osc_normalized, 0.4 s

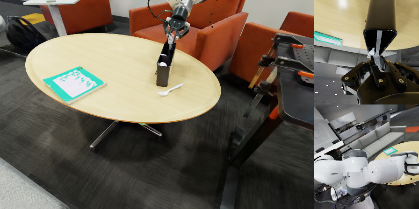R 627 -83 152, -6 84 -54, -97 -17 -16, 24. Camera 354 616 443, 31 -65 -70, -89 -45 2

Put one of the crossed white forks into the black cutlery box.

[0.006, 0.001, -0.023, 0.000, 0.000, 0.000, 0.99]
